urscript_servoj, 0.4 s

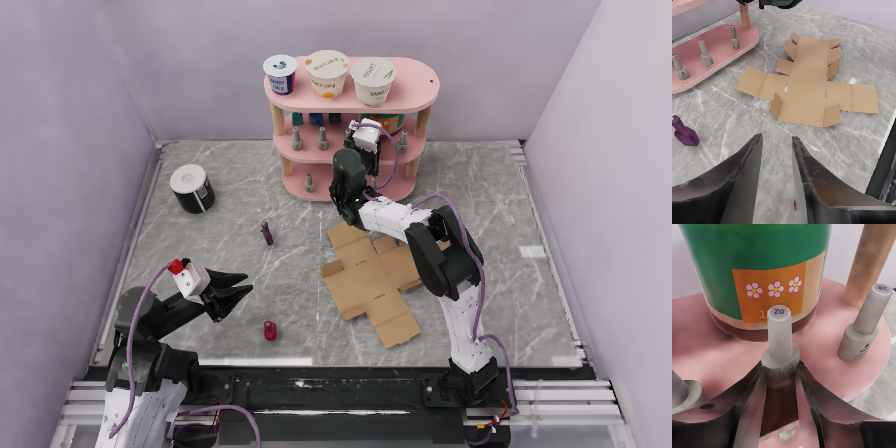R joints 35 122 85 40 61 -5, 533 -107 216, 91 -42 3, -42 -91 3, 25. L joints -8 7 20 -14 46 0, 156 165 226, 59 -81 -1, -81 -59 1, 25. Camera -187 -25 966, 54 1 -84, 1 -100 0
servoj([0.6106, 2.1333, 1.4780, 0.7050, 1.0580, -0.0787]) # right
rq_move(181) # right
servoj([-0.1463, 0.1198, 0.3458, -0.2383, 0.8097, -0.0005]) # left
rq_move(181) # left

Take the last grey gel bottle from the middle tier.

servoj([0.7300, 1.9172, 1.2699, 0.7251, 1.0817, -0.0844]) # right
rq_move(255) # right
rq_move(179) # left
